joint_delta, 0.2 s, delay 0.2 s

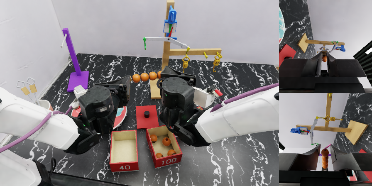R joints 55 105 50 53 62 87, 378 -2 192, 99 -13 -2, -3 -9 -100, 38. L joints -42 80 19 58 -46 -95, 334 139 184, 100 9 -3, 3 9 100, 15. Camera -106 12 552, 72 13 -68, 16 -99 -2

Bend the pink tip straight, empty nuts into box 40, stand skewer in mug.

R494494493502495501465 L500500501495497503485
